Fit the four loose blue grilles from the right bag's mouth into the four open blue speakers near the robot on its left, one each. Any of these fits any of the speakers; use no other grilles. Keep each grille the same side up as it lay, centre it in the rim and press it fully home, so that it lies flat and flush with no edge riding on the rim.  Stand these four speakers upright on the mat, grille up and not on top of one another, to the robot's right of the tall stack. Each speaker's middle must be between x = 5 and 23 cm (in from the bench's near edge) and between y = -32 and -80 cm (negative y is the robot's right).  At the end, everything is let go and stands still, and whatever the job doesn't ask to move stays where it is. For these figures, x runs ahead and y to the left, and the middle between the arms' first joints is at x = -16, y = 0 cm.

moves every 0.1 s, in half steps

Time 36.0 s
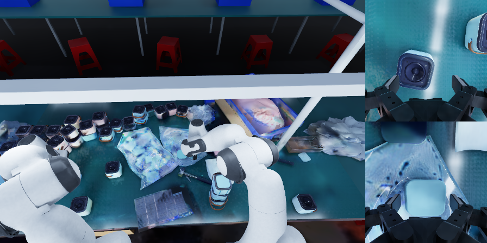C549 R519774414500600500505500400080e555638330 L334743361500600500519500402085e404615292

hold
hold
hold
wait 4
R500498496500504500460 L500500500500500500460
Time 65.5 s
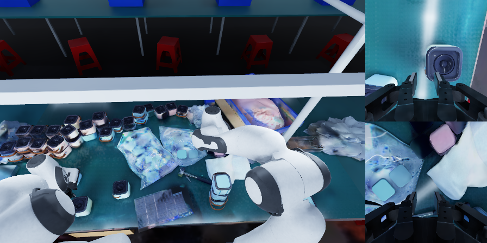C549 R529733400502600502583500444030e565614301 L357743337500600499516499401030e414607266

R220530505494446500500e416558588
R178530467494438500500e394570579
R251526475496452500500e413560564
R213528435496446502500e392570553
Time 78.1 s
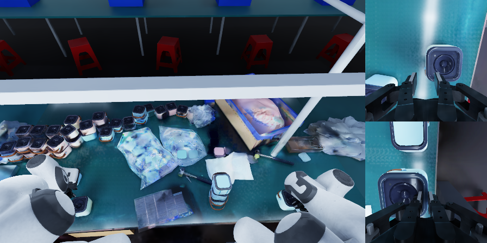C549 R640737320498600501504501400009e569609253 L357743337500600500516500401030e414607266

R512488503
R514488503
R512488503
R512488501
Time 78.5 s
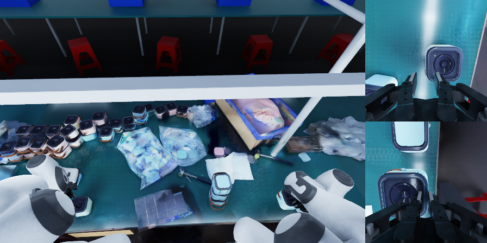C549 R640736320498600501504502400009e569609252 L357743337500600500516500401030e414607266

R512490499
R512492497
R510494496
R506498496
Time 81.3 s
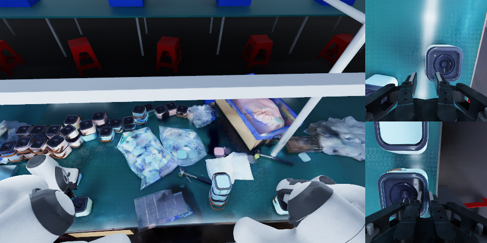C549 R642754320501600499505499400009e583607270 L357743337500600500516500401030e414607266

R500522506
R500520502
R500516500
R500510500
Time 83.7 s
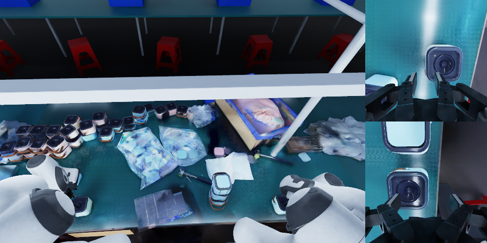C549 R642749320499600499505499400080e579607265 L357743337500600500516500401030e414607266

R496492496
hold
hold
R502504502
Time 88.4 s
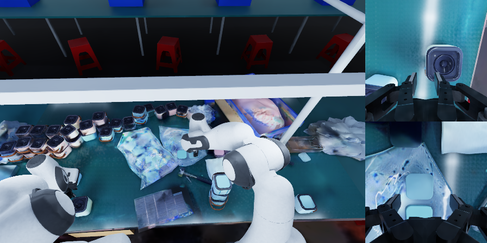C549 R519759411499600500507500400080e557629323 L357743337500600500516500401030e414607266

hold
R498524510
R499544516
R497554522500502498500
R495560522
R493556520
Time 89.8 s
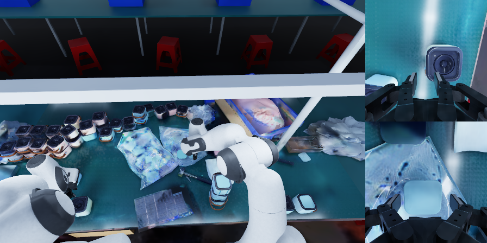C549 R519774414500600497506497400080e555638331 L357743337500600500516500401030e414607266

R496510508
R496504508
R494502508
R494500508
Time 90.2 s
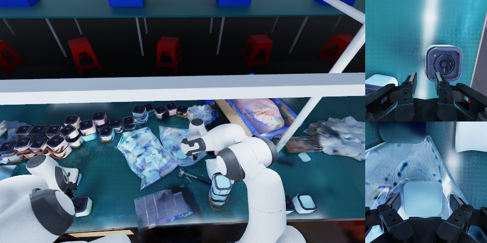C549 R519775414500600498506498400080e555639331 L357743337500600500516500401030e414607266

R496502508
R498502506
R500502504
hold
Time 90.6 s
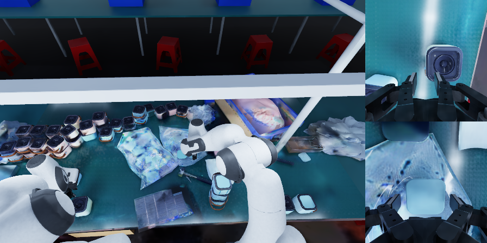C549 R518775415499600499505499400080e554639331 L357743337500600500516500401030e414607266

hold
hold
hold
hold
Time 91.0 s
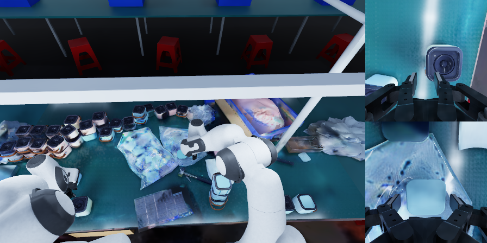C549 R519775415500600500505500400080e554639331 L357743337500600500516500401030e414607266

hold
hold
hold
R500500498500500500460
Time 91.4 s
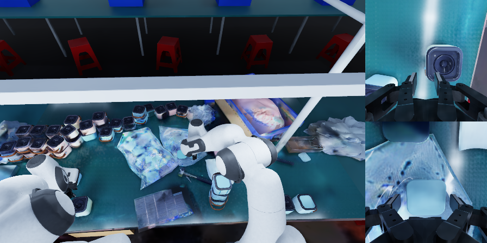C549 R519775415500600500505500400079e554639331 L357743337500600500516500401030e414607266

R500500498500500500460
R500500498500500500461
R500500498500500500477
R500500498500500500478
R500500498500500500478
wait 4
R502476498
R502454498
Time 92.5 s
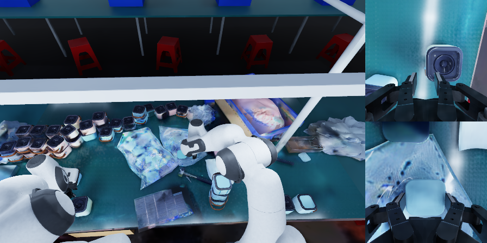C549 R519775415500600500505500400062e555639331 L357743337500600500516500401030e414607266

R508422490
R513394481
R521386469
R528388457
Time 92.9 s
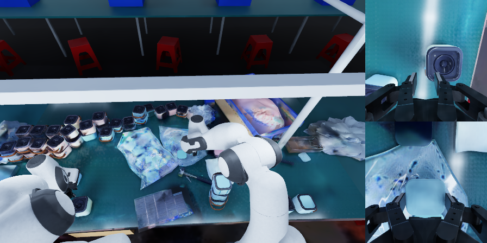C549 R519765416500600502505502400062e556634327 L357743337500600500516500401030e414607266

R526418457
R520448461494500502490
R515474469494500502490
R509488474492498502490
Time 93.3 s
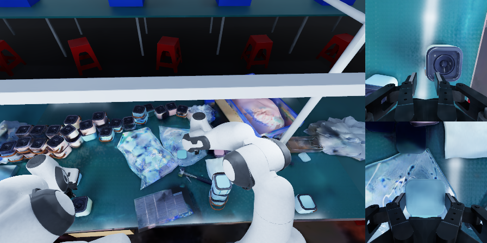C549 R522758413501600502504502400062e558628322 L357743337500600500516500401030e414607266

R505490480494498502490
R501488482494498502490
R501486486
R501486488
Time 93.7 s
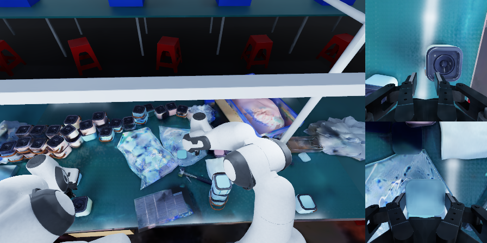C549 R522758412501600501505501400062e558628322 L357743337500600500516500401030e414607266

R500488492
R498492494
R498498496
R496502498
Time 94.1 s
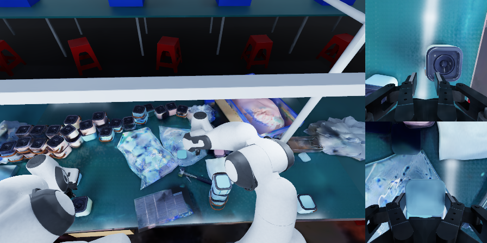C549 R522756411501600500505500400062e559627320 L357743337500600500516500401030e414607266

R498504500
R498504502
R498504504
R498502504
R498502504
R498502504
R498502504
R498502504
R512502505e504500502
R552498508e516494497
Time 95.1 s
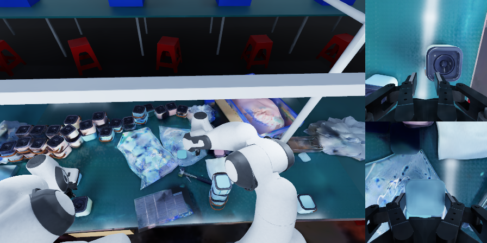C549 R523756411500600500505500400062e560627320 L357743337500600500516500401030e414607266

R612492507502500498490e534482488
R686486501502500494490e555470473
R751476482502500492490e574456455
R697474477504502494490e558458455
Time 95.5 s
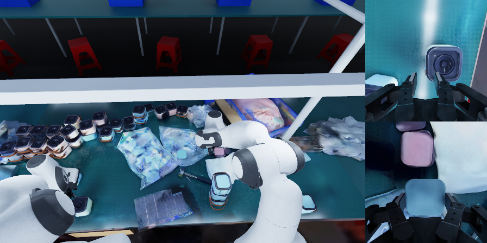C549 R548756412503600498506498400062e566624319 L357743337500600500516500401030e414607266

R720468450504500496490e563452439
R740466417504500494490e564446421
R779466375e571440401
R711472394e552452416
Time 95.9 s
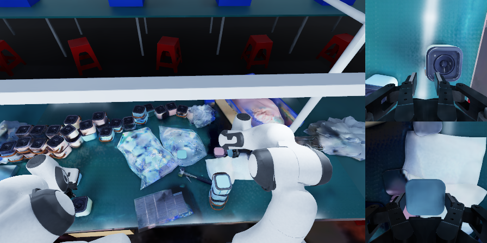C549 R586753402505600498505497400062e576618311 L357743337500600500516500401030e414607266

R714472362502500498490e550452402
R700474333e539454390
R703478294502500500490e532454374
R645482337e519464399
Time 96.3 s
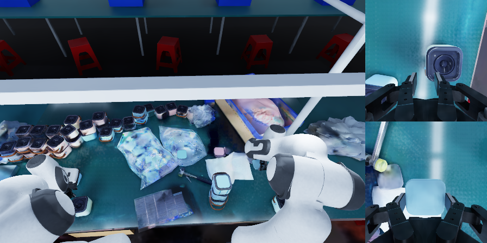C549 R619751379504600496504496400062e584613298 L357743337500600500516500401030e414607266

R626484322504500500490e507468392
R600486317504498500490e495472390
R583492306504498502490e487474386
R567494305506498502490e479478387
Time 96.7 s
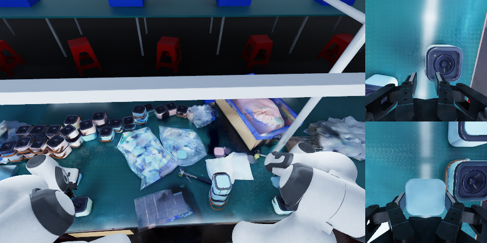C549 R637751351501600496504496400062e586609285 L357743337500600500516500401030e414607266

R544496328508498502490e473482395
R520494367508498500490e470488411
R504492416508498498490e473492435
R496490460506496496490e478496457
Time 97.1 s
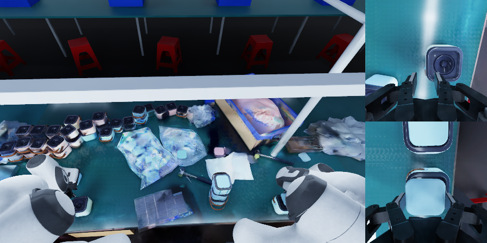C549 R642751330498600498503498400062e584607274 L357743337500600500516500401030e414607266

R495490486504496496490
R500492498504496496490
R502494500502496496490
R502494500502498496490
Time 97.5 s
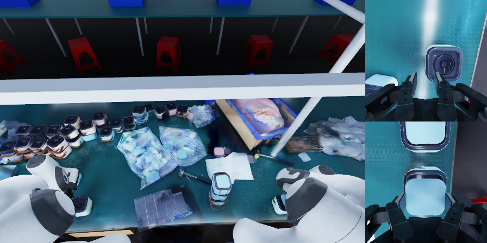C549 R641751330498600499504499400062e583607272 L357743337500600500516500401030e414607266

R502494500
R502494500
R500496498
R500496496
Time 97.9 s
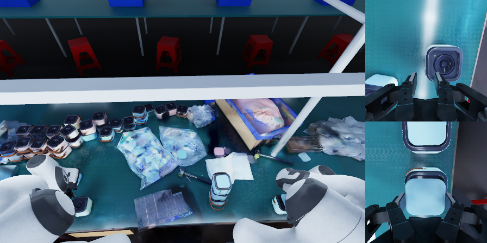C549 R641750330499600500504500400062e583607272 L357743337500600500516500401030e414607266

R500498496
hold
hold
hold
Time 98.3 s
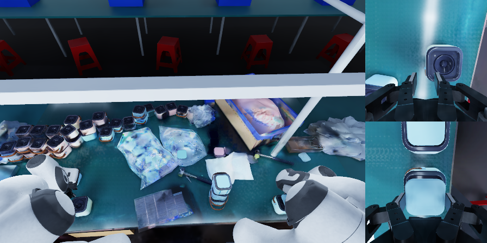C549 R641750329499600500505500400062e582607271 L357743337500600500516500401030e414607266

hold
hold
R498510502 L504524498
R498518502 L508542496
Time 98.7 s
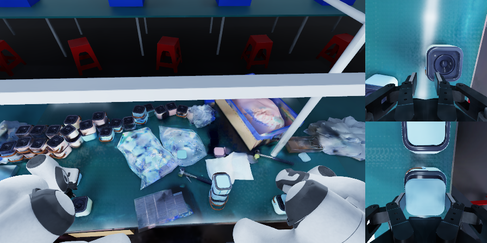C549 R641750329500600500505500400062e582607271 L357743337500600500516500401030e414607266

R500520500 L510548496
R500526500 L508554494
R502528500 L506552494
R504530502 L502546496
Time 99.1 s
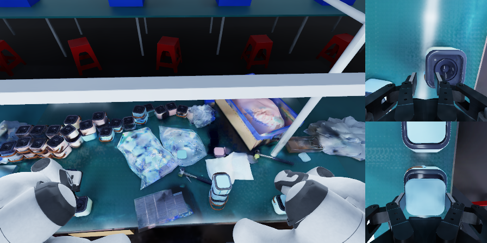C549 R640751329500600501505501400062e582607271 L358750337500600500516500401030e413608271

R504530502 L502540496
R506530502 L502534498500502498500
R506530502496500502490 L502526498
R508532502 L502522498
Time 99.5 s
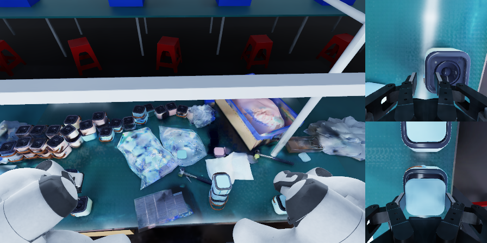C549 R640752329501600501505501400062e583607272 L358754337500600500515500401030e411609275

R508536502 L500520498
R508540502 L500520498
R506538502 L502518498
R506534502 L502514498
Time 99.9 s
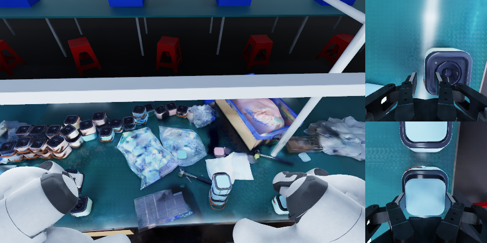C549 R640754329501600501505501400062e584607274 L358755336500600500515500401030e411609277

R506528504 L502512498
R506524504 L502508500
R506522504 L502508500
R508520504 L502508500
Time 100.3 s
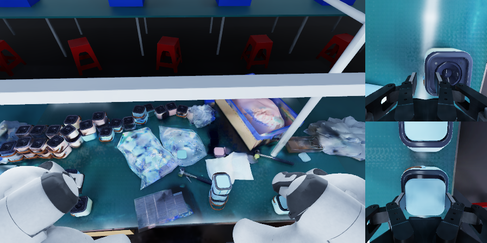C549 R640755329501600501505500400062e585608275 L358756336500600500515500401030e411609277

R506520504 L502508498
R506516504 L500506498
R506510504
R502506502
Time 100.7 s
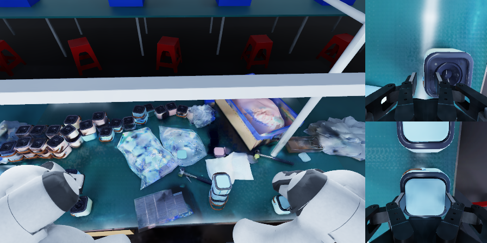C549 R641757329500600500504500400062e587608278 L358757336500600500515500401030e410610279

hold
hold
hold
hold
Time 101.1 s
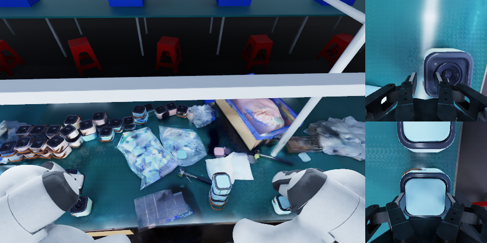C549 R641758330500600500505500400062e587608279 L358757336500600500515500401030e410610279

R500498500500500500514 L500498502500500500470
R500498500500500500513 L500498502500500500470
R500498500500500500513 L500498500500500500472
R500498500500500500508 L500498500500500500488
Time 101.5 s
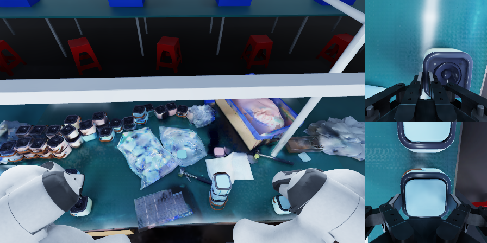C549 R641758330500600500505500400076e587608279 L358757336500600500515500401009e410610279

L500498500500500500491
L500498500500500500491
L500498500500500500491
hold
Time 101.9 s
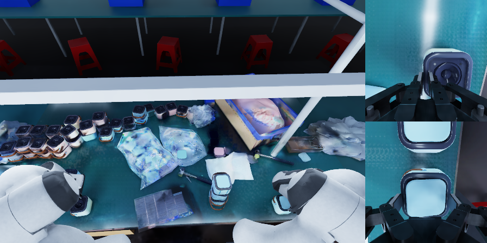C549 R641758330500600500505500400075e587608279 L358757336500600500515500401009e410610278

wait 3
R502478498 L500476500
R502456498 L500452500
R502456498 L500444500
R502460500 L500440500
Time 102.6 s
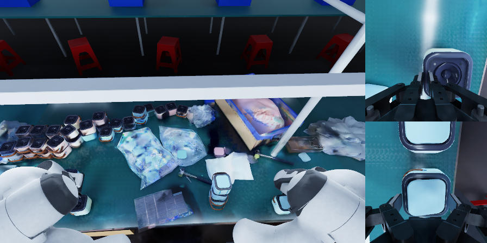C549 R642756330498600499505499400075e586608278 L358754337501600500515500401009e411609276

R498470496 L500448496
R496478494 L500456492
R494482492 L500464490
R494484492 L497468488
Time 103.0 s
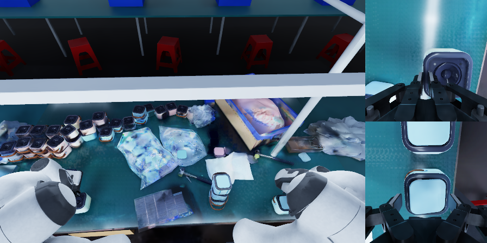C549 R642754331498600499505499400075e585608276 L359749338502600502514501401009e413608270

R496484492 L495470488
R494488492 L495474488
R494494492 L493478488
R494498494 L493482488
